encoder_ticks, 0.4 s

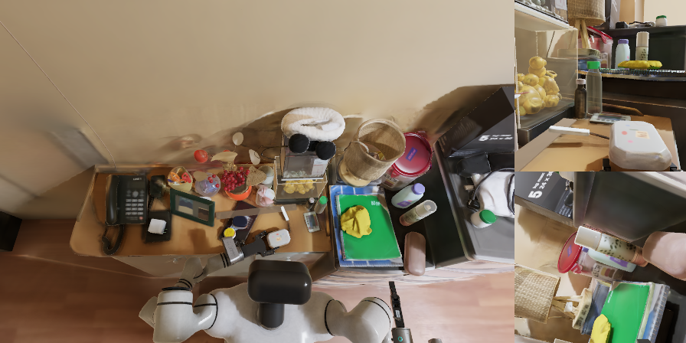R joints -64 95 -95 -69 -8 -77 109, 105 -425 132, 99 -1 -16, -16 -34 -93, 0. L joints 7 -113 124 66 46 50 -47, 257 -14 16, 42 -89 -18, -90 -43 0, 60. Camera 23 34 1190, 42 2 -91, 5 -100 0
1315,3128,973,1261,1958,1168,3286,0,2129,762,3462,2799,2572,2615,1517,60

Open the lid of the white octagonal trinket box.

1267,3171,987,1200,1841,1128,3169,0,2222,736,3485,2859,2573,2551,1552,18
